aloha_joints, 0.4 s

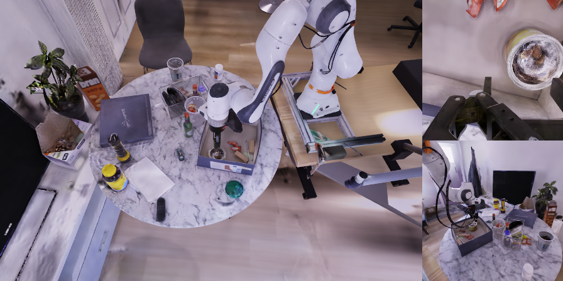R joints 16 23 3 -126 -3 151 26, 530 179 131, 1 0 -100, 10 100 0, 69. Camera 639 800 1136, -7 -53 -85, -99 13 0
[0.276, 0.406, 0.046, -2.196, -0.056, 2.637, 0.451, 0.78]

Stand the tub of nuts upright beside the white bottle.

[0.269, 0.418, 0.050, -2.180, -0.060, 2.624, 0.452, 0.78]
